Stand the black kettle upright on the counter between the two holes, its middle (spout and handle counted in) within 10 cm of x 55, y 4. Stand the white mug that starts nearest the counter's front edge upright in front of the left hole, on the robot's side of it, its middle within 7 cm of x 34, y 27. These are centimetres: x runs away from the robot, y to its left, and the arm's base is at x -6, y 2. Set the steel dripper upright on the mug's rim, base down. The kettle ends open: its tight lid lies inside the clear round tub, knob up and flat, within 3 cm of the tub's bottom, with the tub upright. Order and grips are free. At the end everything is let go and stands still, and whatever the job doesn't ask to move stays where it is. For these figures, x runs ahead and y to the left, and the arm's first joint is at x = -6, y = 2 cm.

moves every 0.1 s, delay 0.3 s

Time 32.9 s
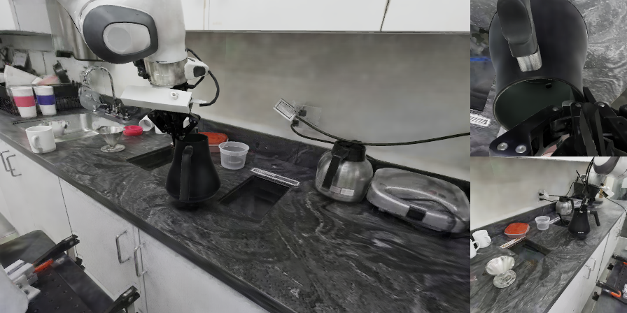C522 R467556401501595530401497515006e392444304

R498502555502498502495
R498503553
R498503550502499502495
R497503540
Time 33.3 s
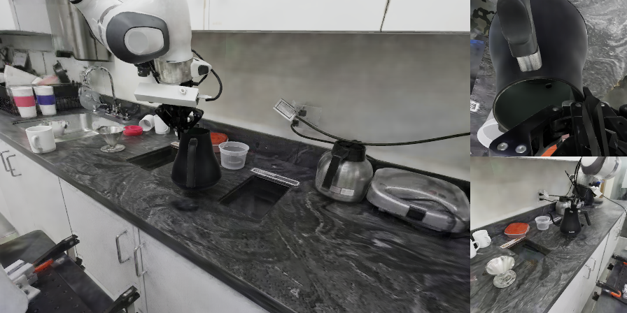C522 R467555415500595530401497511006e399443313

R498508531
R498512523501500501495
R497514518
R496513516
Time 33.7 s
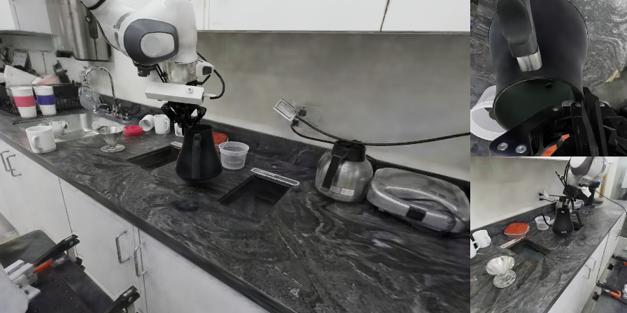C522 R467556426499595530400496509006e404443321

R495510514
R495508511
R495507509
R495508507
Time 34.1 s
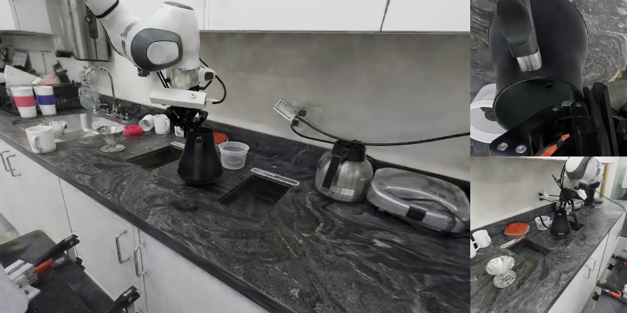C522 R468560430499596529400496508006e408444326

R495508506
R495507506
R494504506
R494502505
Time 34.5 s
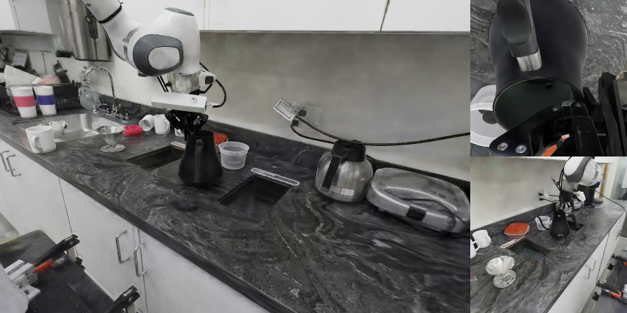C522 R468563431499596529400496508006e409444328

R493502505
R494502505
R494502505
R494502504
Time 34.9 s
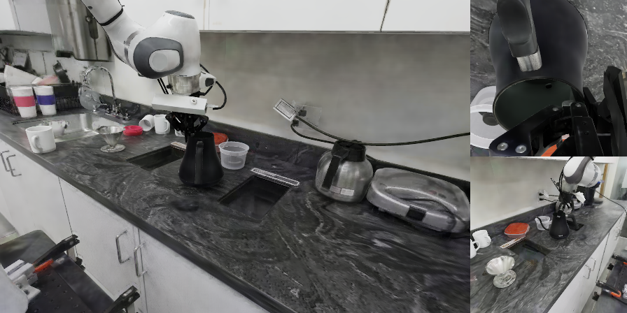C522 R468564431499596529400496509006e410444329

R496501501
R498501499
R499501498
R500501497
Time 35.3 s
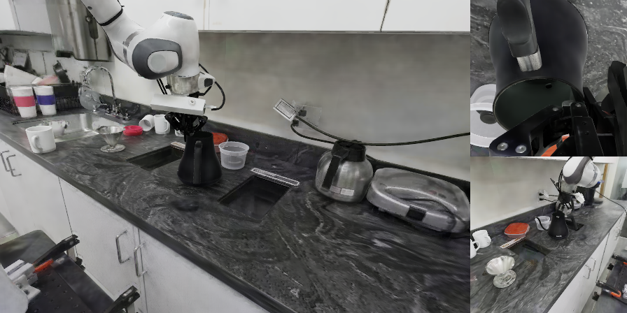C522 R467564433498595531401495510006e410444329

R500501497
R500501497
R500501497
R500501497
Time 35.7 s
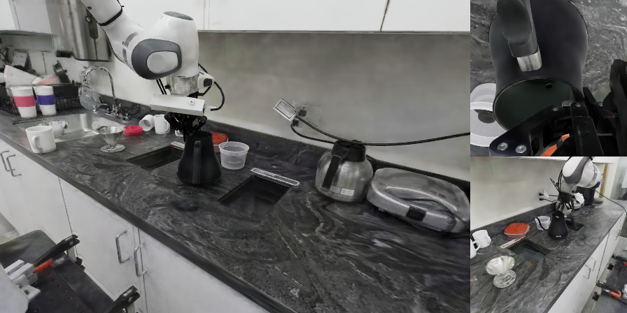C522 R467564433498595531401495509006e410444329

R500501497
R500501497
R500501497
R500501497500500500525
R500501497500500500525
R499501498500500500523
R499501498499500501513
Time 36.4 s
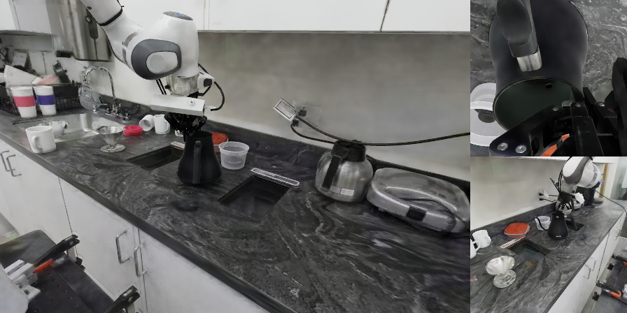C522 R467564433498595531401495509006e410444329

hold
hold
hold
hold
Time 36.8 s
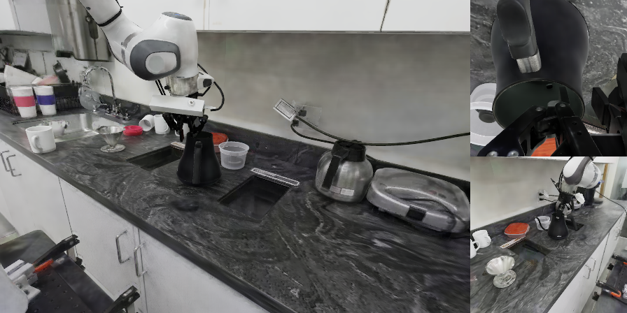C522 R467564433499595531400496509030e409444329

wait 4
R500492500500500500507
R500484501500500500507
R500469498500500500518
R501457495500500500512
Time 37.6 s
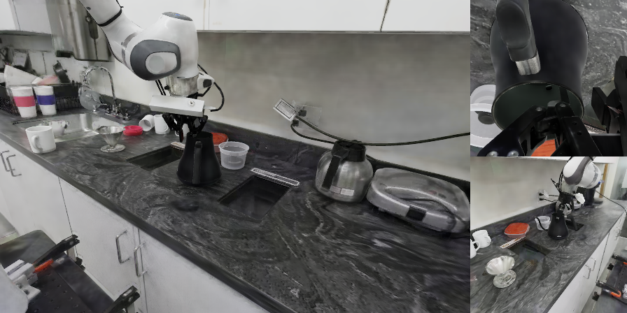C522 R466564432498595531401495509030e409444328

R502459489500501499511
R503466483
R502480485
R501492489
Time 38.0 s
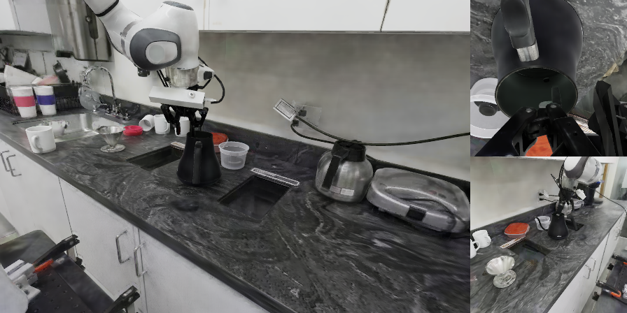C522 R466559432497595531400494508045e407444326

R500500492
R500504495
R501504496
R501503497
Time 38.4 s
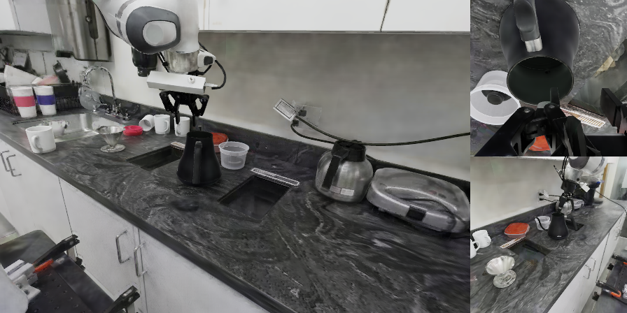C522 R467549429497594533401494508048e403443320

R501502498
hold
hold
hold
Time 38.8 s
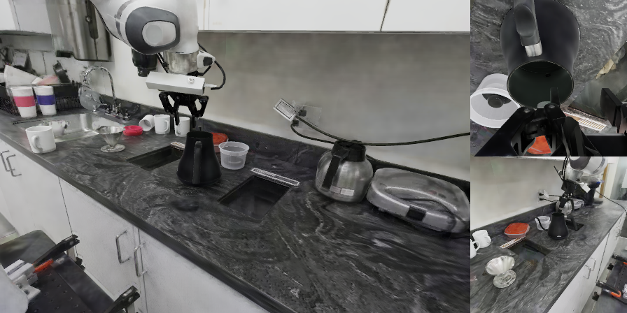C522 R467550428498595531401495509048e403443319

hold
R497500504e501500501
R488501513500498500500e503500505
R474502528499497500500e505501512
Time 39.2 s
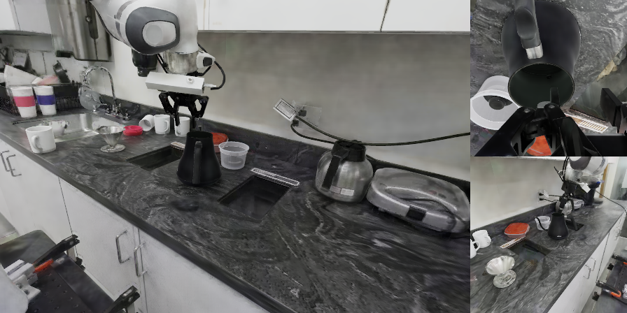C522 R467550428498595531401495509048e403443319

R456504545498496499500e507502520
R438507562497494499500e510504530
R420510576497493498500e511506541
R403514584498492498500e510509551
R387518586499492498500e506512557
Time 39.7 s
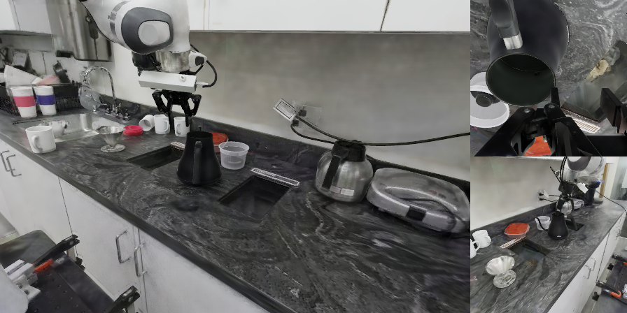C522 R458550433498596529400496507048e403443321

R418516565500494499500e505511547
R407517561500494500500e500513549
R394518557501494500500e493516551
R368520556502493499500e483519554
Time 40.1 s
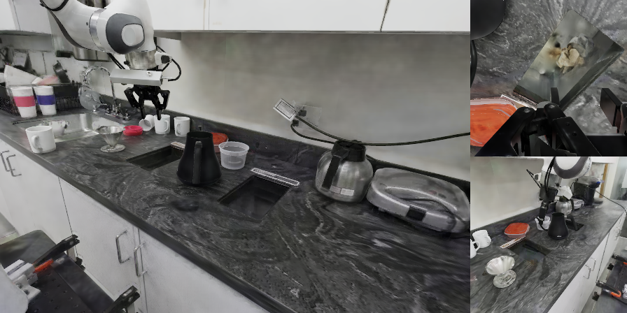C522 R429553453499597525400500499048e403444330

R396517543502494500500e485516544
R388520536502494500500e479518544
R388520528503494500500e475520542
R375521522503494501500e470522541
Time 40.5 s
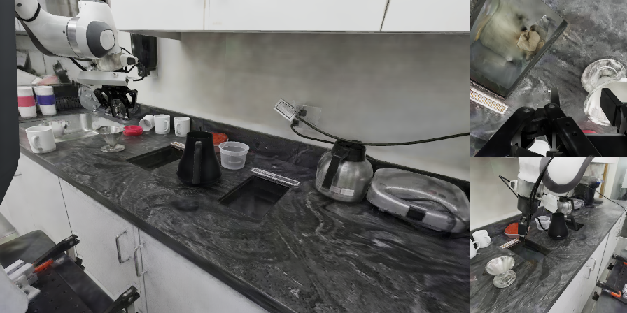C522 R395556466499597526400501492048e401447340

R369523513503493502500e466523538
R380522507503494502500e466523534
R405519505503495502500e471521528
R437515507502497502500e479517522
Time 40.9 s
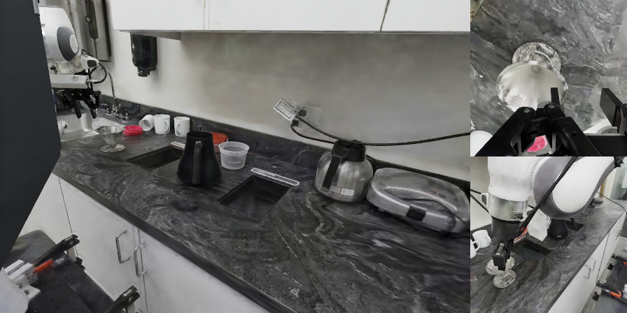C522 R361561470497596528401502485048e394451348

R466510510e488513517
R486507513
R494505513
R495505511
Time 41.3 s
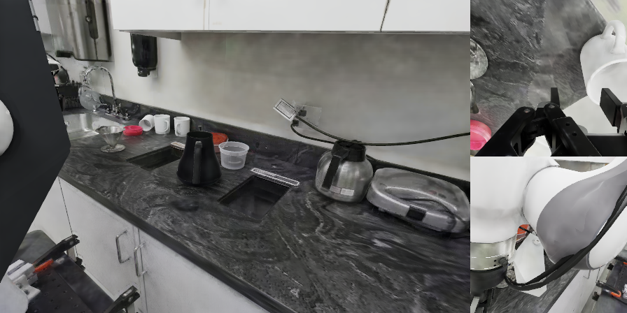C522 R332565468495595529402501480048e386455354

R495505510
R495505510
R496505509
R497504507
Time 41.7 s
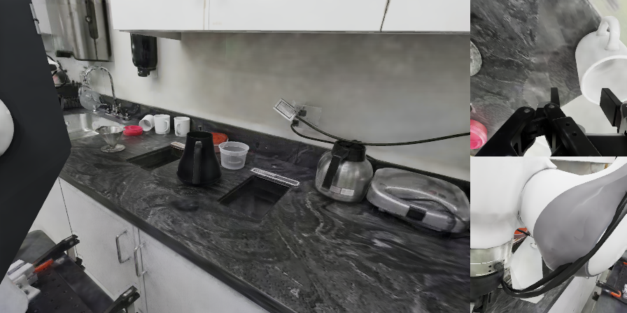C522 R331565469495595530402501480048e386455355

R498503504
hold
hold
R501498499
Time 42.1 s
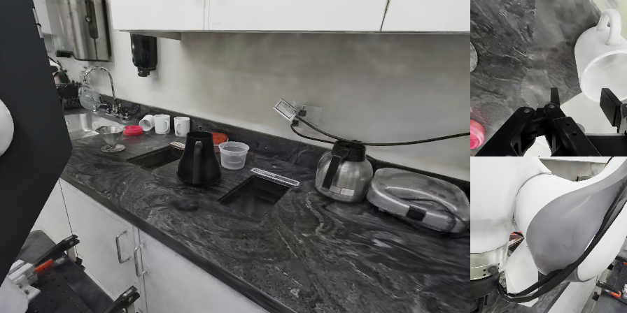C522 R330566471494595530402500480048e385457357

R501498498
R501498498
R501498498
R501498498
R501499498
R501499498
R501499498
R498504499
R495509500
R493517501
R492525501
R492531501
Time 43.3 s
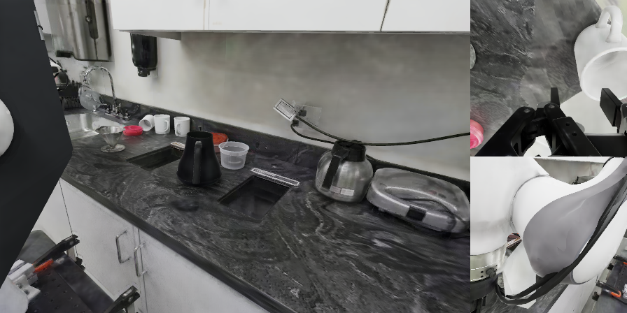C522 R330567472494595530402500480048e385457358

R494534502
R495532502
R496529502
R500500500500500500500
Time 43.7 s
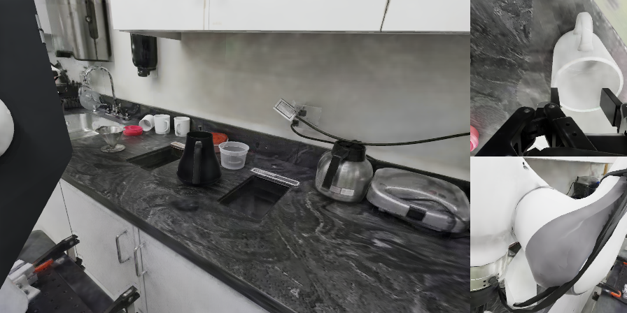C522 R329571472494595530402501478048e384459359

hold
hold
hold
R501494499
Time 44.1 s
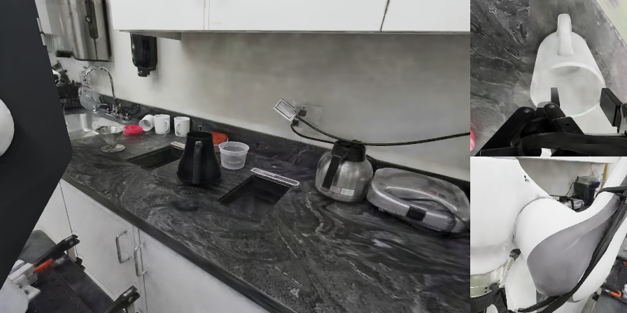C522 R328573472493595531402500478048e384460360

R500487499498500500500
R494486498
R488487497
R482495495497500500500
R479502495497500500500
R483512495497501500500
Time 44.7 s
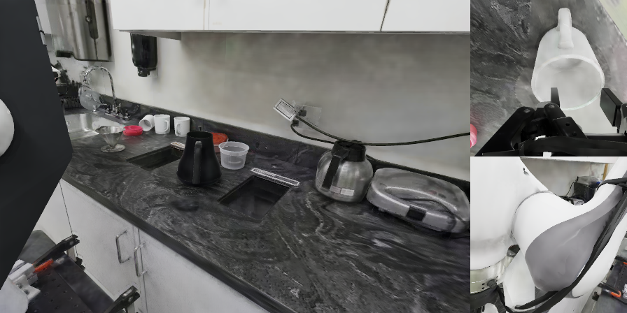C522 R328570473493595532403501478048e384459360

R488519497497502500500
R492519499497502500500
R494521502498502500500
R495519503
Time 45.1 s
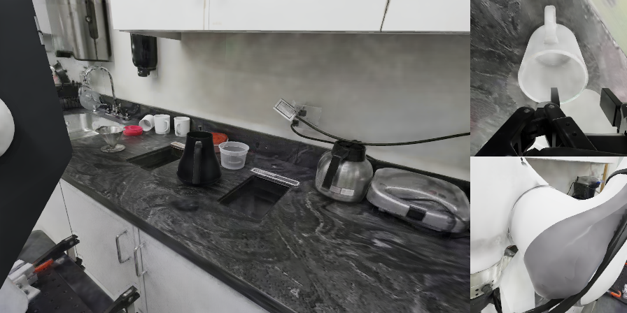C522 R324569472493595531403501476048e383459359

R494518504
R494515505
R494514506
R494514506
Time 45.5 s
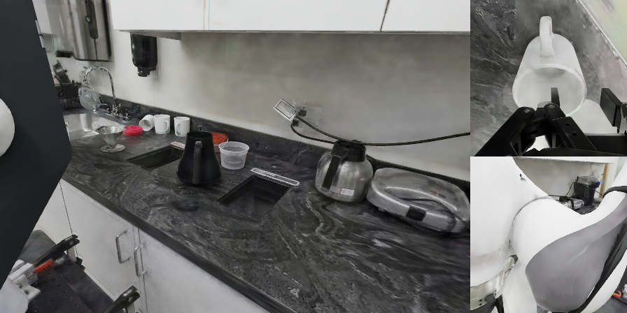C522 R324574470493595529403501476048e382460361

R494514506
R494515506
R494513506
R494510506
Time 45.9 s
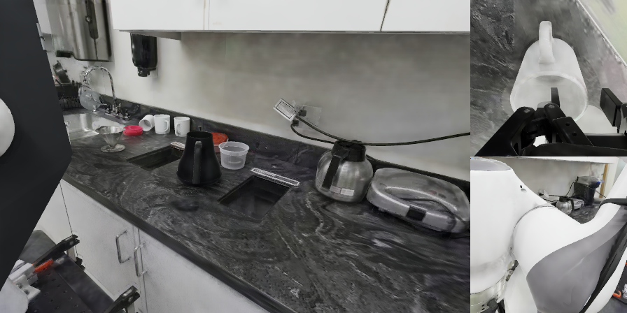C522 R324576470494596529403500476048e382461362

R494507506
R494505506
R494505505
R494505504
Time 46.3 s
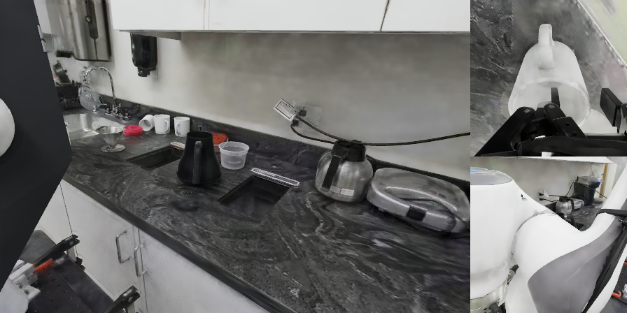C522 R324579470493596529403500476048e382462363

R496505503
R498503502
hold
hold
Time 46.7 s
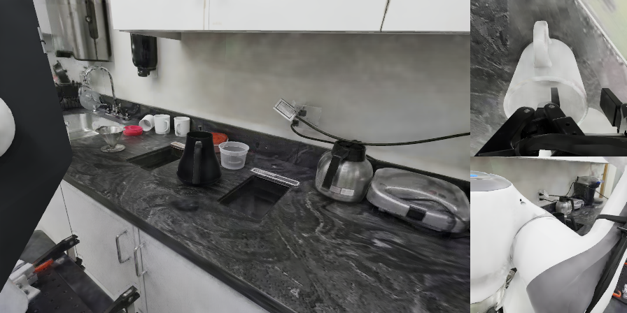C522 R323579471493595529403500477048e381463364

R501498500
R501498499
hold
R501499498
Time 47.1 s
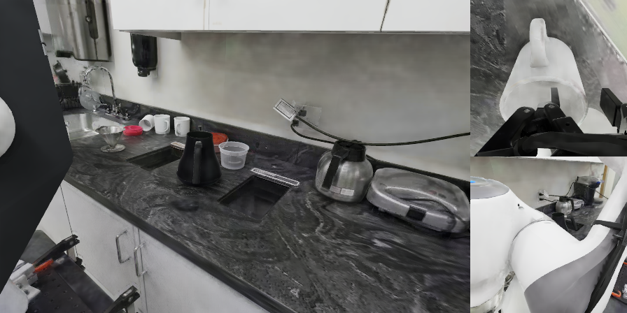C522 R322580472493595530402500478048e380464365

R501499498
R501499498
R501499498
R501499498
R501499498499500500460
R501499498499500500460
R501499498499500500460
R501499498499500500466
R501499498499500500476
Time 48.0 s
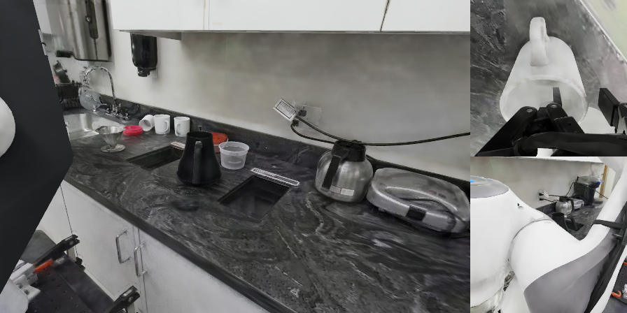C522 R322580472493595530402500478044e380464365

R501499498499500500486
R501500498499500500492
R501500498499500500492
R501500498499500500492
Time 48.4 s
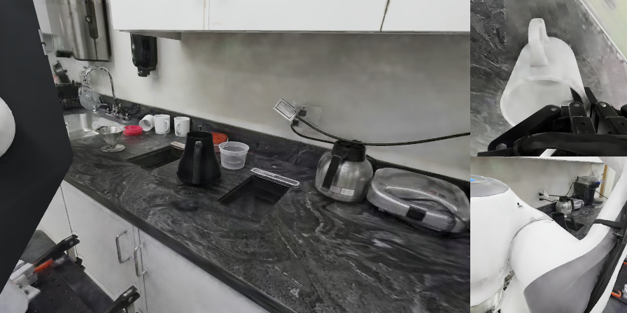C522 R322580472493595530402500478008e380464365

R501500498
R501500498
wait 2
R500493499
R500485499
R499478500
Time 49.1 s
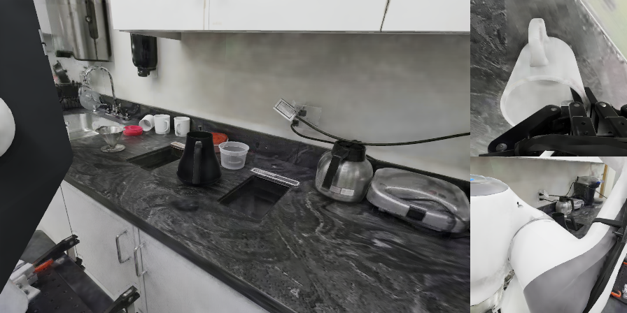C522 R322580472493595529402500478008e381464364

R499471501
R499474503
R499481503
R499488503
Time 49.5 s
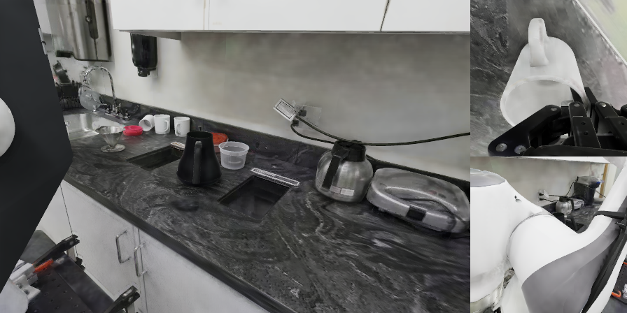C522 R323578471494596528402500479008e381463364

R498493503
R498495503
R498495504
R498495504
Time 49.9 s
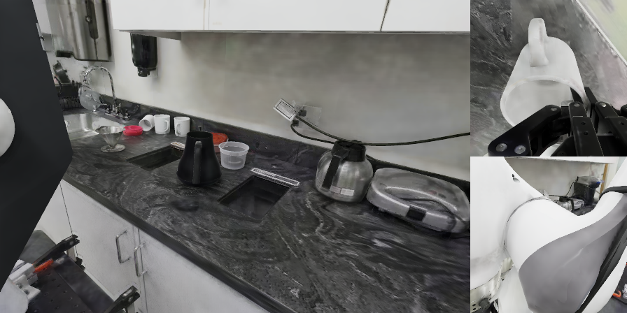C522 R323574471494596528402500479008e382461362

R498495504
R498496503
R499497503
R499499503
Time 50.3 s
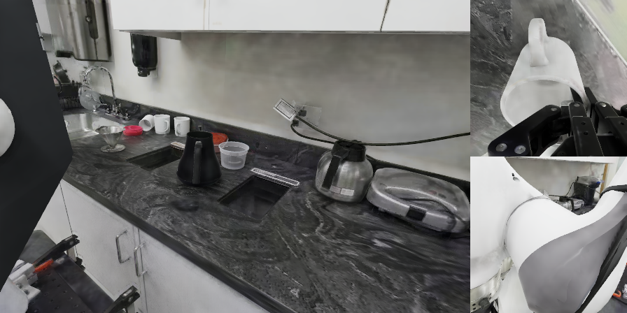C522 R323573471494596528402500478008e382461362

R499500502
R499501502
R499501502
R499501502
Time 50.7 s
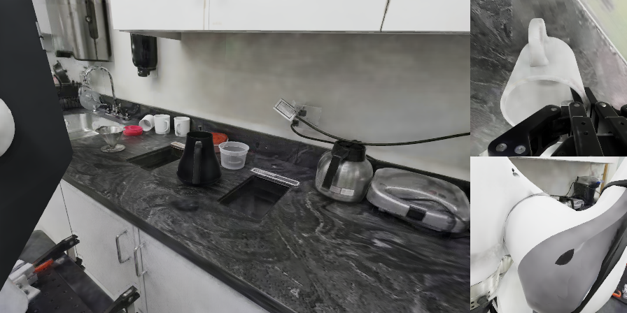C522 R323572471494596529402500478008e382461361

R499501501
R499502501
R499502501
R499502501
R499502501
R508502497500502500492
R516502493500504500492
R530502487500508500492
R541501481501511500492
R544498477501512500492
R548495472501512500492
R549493469501513500492
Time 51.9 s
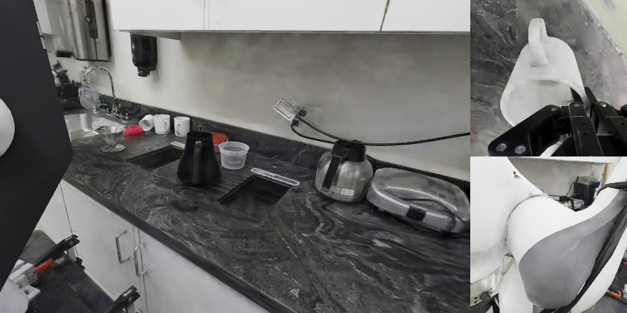C522 R326573471494596529402500481008e383460361

R548493468501513500492
R549494467501513500492
R550494467501513499492
R548495468501513499492
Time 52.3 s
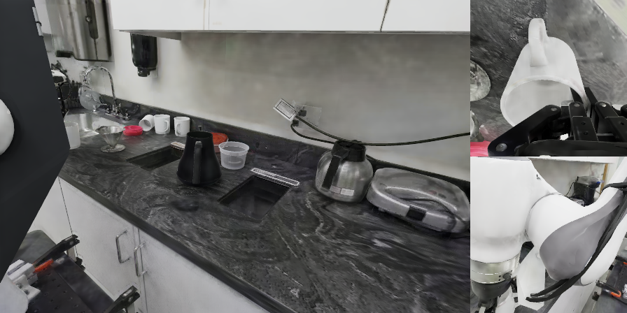C522 R338574467497596529400500491008e386456357

R549495468501513499492
R550494468502513499492
R548494469502512499492
R549494469502513499492
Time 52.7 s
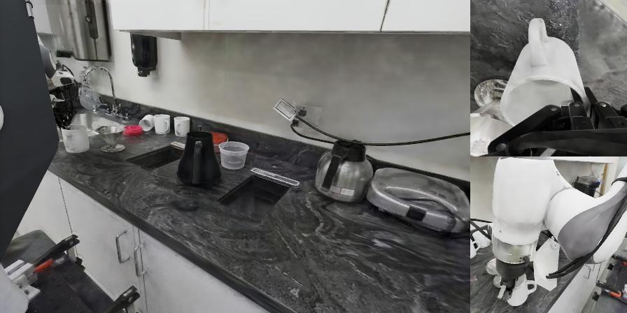C522 R350574461500596528400500503008e389452350

R549495468502513499492
R547495470502512499492
R547495469502512500492
R548495469502513500492
